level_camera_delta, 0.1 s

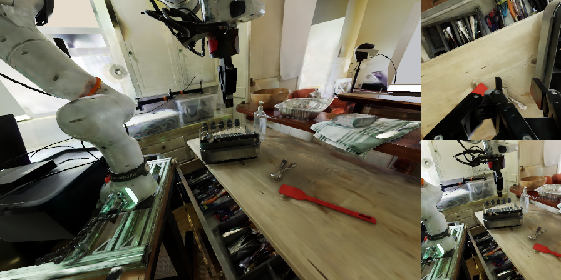R 43 74 407, 2 99 10, -8 -10 99, 35. Camera 451, -5 43 90, 99 11 0

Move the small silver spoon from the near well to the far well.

R477519538498502496500
